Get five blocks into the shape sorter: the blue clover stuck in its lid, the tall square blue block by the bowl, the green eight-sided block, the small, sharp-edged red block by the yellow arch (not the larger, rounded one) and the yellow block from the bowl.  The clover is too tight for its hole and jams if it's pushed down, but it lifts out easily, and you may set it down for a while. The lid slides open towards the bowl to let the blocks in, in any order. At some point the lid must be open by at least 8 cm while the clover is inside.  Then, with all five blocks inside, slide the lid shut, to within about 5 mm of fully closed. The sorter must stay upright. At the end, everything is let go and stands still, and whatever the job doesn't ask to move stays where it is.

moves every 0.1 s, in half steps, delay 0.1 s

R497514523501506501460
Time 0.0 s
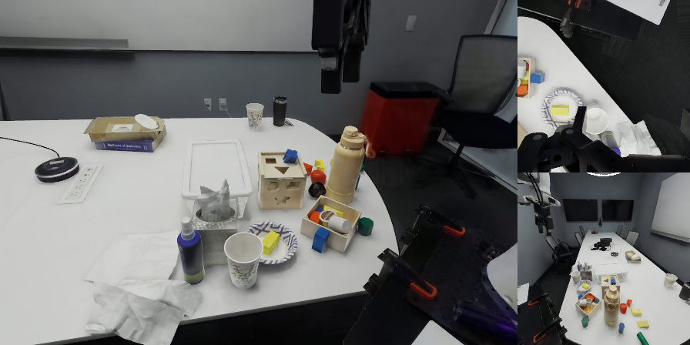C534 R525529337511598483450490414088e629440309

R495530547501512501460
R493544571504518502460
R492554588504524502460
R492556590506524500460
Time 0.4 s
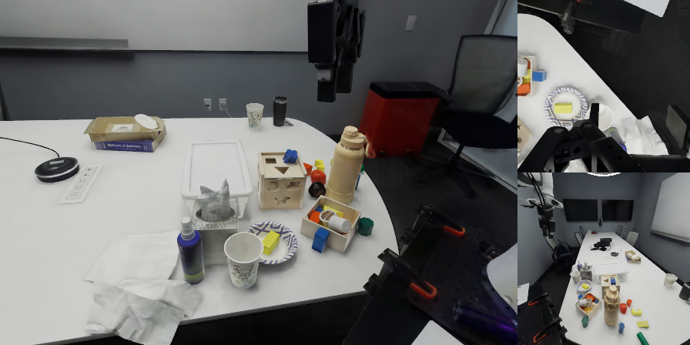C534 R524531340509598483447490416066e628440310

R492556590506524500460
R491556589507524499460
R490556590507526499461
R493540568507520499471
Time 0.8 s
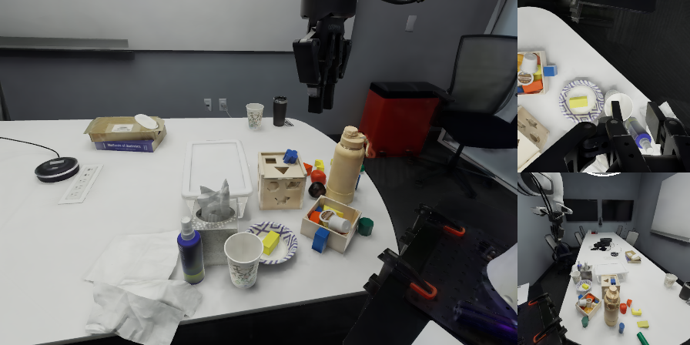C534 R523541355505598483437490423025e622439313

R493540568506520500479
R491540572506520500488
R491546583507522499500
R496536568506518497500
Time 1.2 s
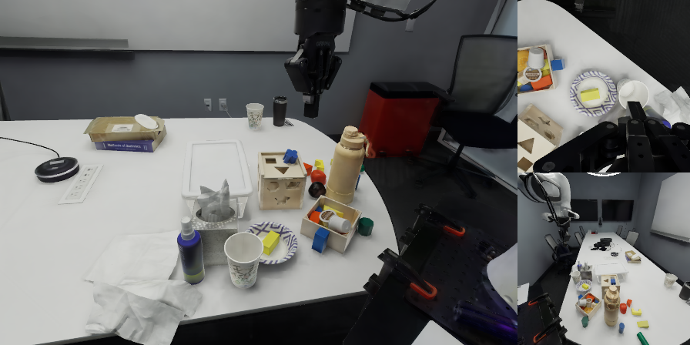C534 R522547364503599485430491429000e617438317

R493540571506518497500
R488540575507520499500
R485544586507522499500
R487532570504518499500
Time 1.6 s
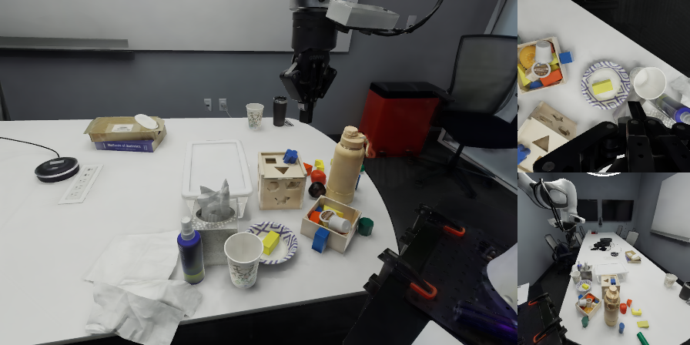C534 R522553372502599486425492435000e613439321

R486536575504518499500
R483538580506520497500
R484544590507524499500
R486536572506518497500
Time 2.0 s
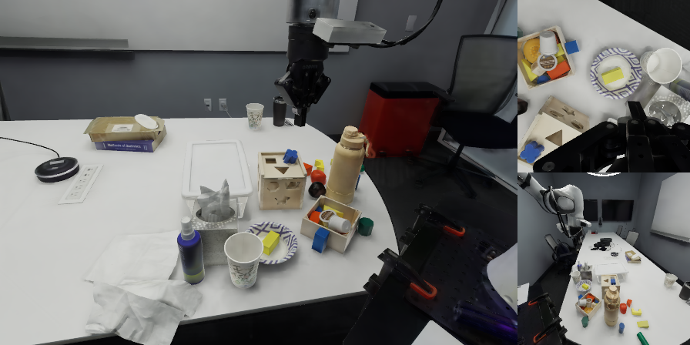C534 R520559383500599488418493443000e607440327

R486540575506518497500
R484542579506520497500
R484546590506522497500
R487536573504518499500
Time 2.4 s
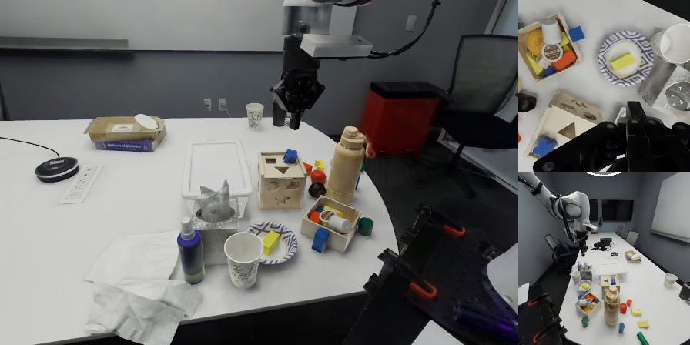C534 R519566392499600490413494450000e601441333

R486538577504518499500
R484542582506520497500
R484546590506524497500
R487538573504518496500
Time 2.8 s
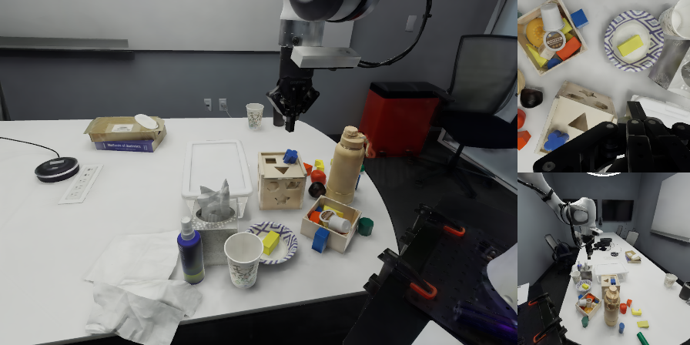C534 R518572402498600492409495458000e596444340

R486544575504518496500
R484548579506518497500
R484554587506522497500
R487542570504516499500
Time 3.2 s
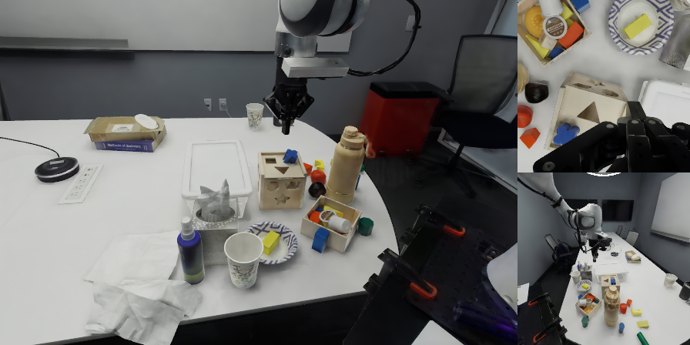C534 R517578411498600494406496466000e591448346

R487548573506518497500
R487554576506518497500
R485560583506520497500
R487548568503516497500
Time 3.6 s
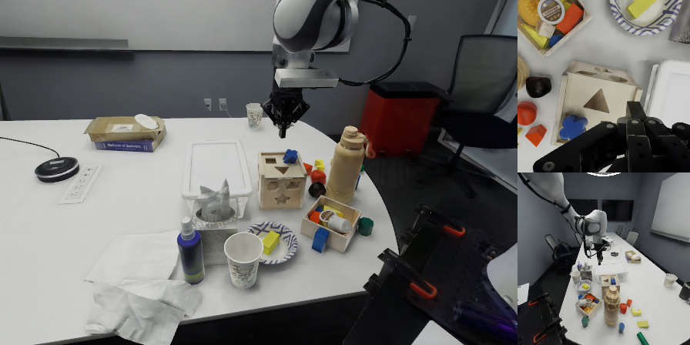C534 R516585420498600496403497474000e586453352

R489554569503516497500
R486560572504516496500
R486564575506518497500
R486554563504514499500
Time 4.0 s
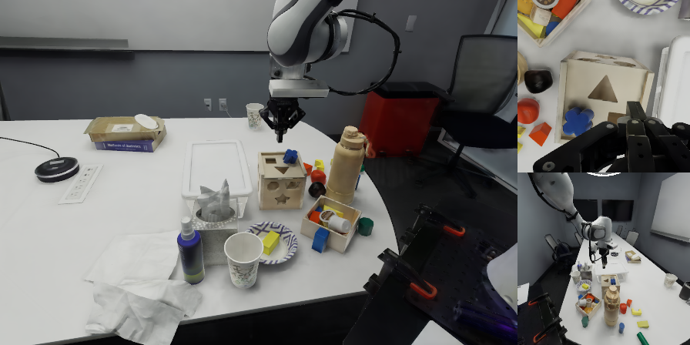C534 R516593428499600497402498482000e581459358

R487552556504514499500
R488544551504512499500
R489538546504512499500
R491532542501510499500
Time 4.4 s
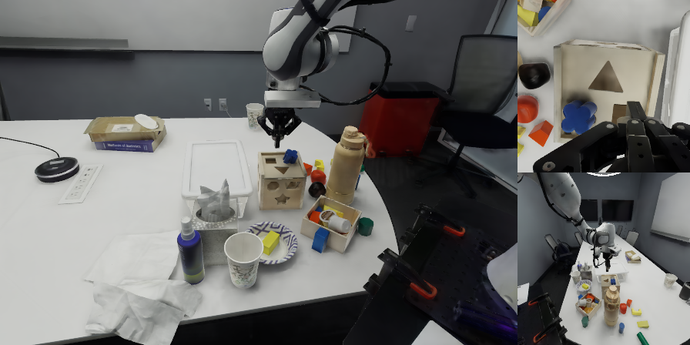C534 R515601434499600498401499488000e577465363

R491528537501508499500
R491524534501506499500
R492520530501506499500
R492518527501506499500
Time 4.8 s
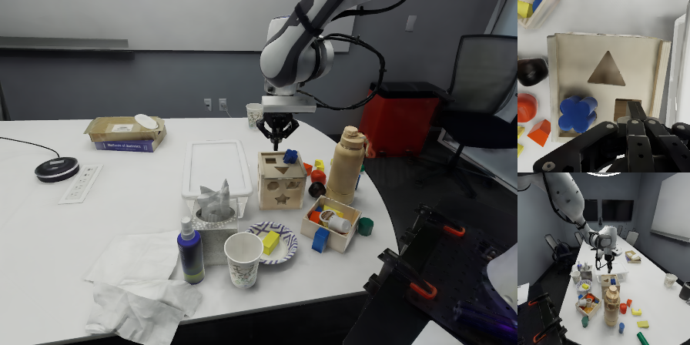C534 R515605438500600499400500490000e575468366

R494518525503506500500
R494518525503506500500
R495514521503506500500
R495508518
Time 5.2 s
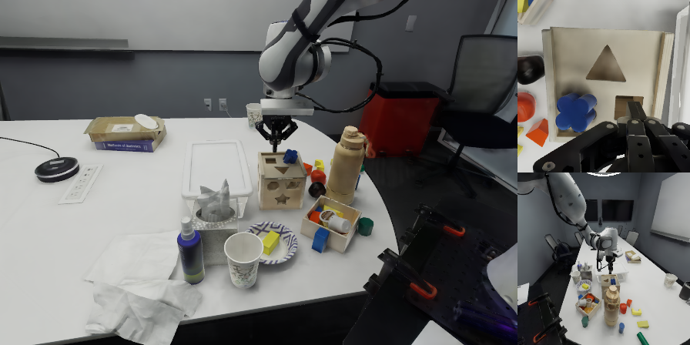C534 R514607439500600499400500492000e574470367

R495504515
R495500515
R495500513
R497500511
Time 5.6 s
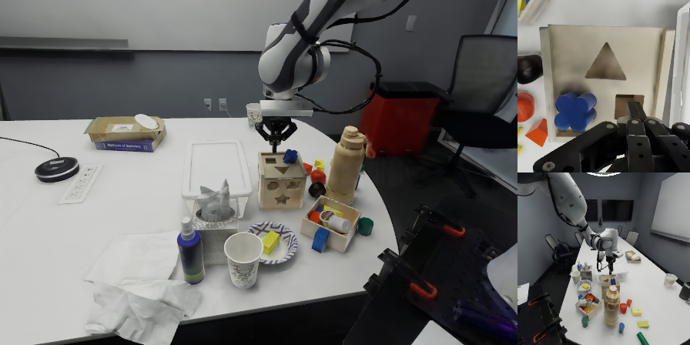C534 R514608440500600500400500493000e573471367

R498502510
R498502507
R501502504
hold
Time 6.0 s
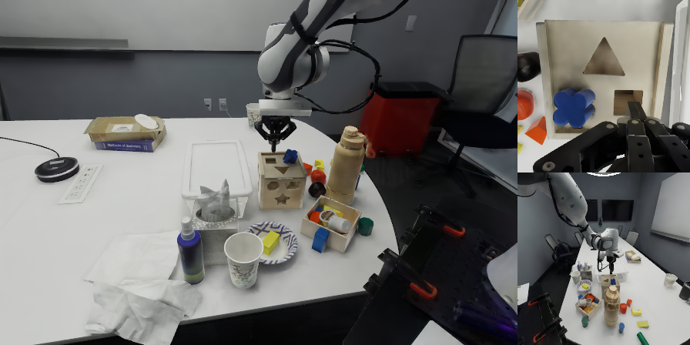C534 R513608442500600500400500494000e573472368

hold
hold
hold
hold
hold
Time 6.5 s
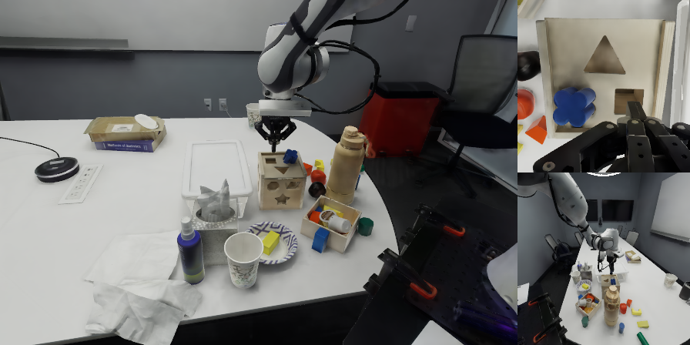C534 R514608442500600501400500494000e573472368

R497504503
R497510508
R494518514497502500500
R494524520
R494522517
R493516510
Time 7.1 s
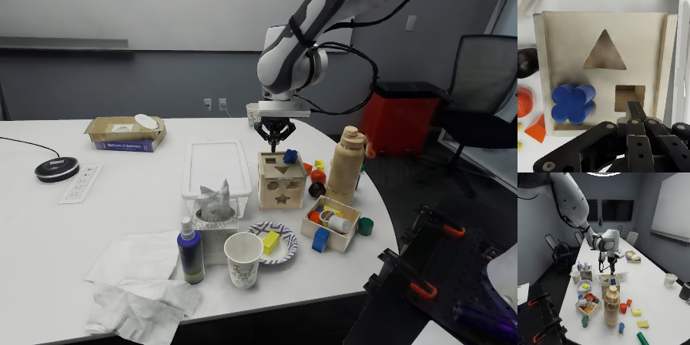C534 R513610444500600501400500494000e573474369

R494508503
R493502498
R494498497
R496498496
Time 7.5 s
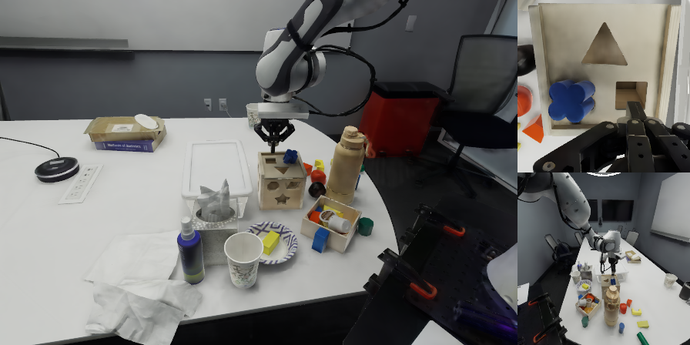C534 R513611445500600500400500495000e572476370

R496510496
R499520496
R497538497
R499552499
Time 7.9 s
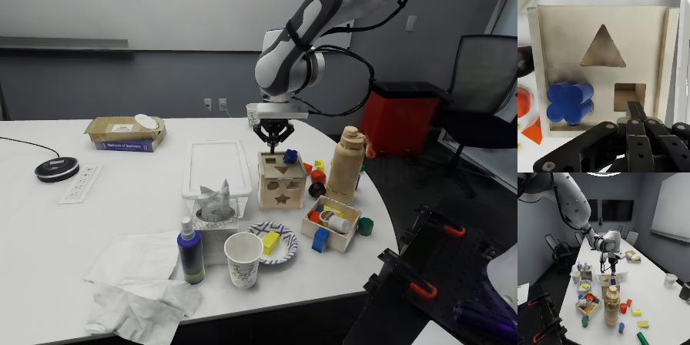C534 R513612445501600500400501494000e572477371

R496560501
R494564506
R493546507
R491528508
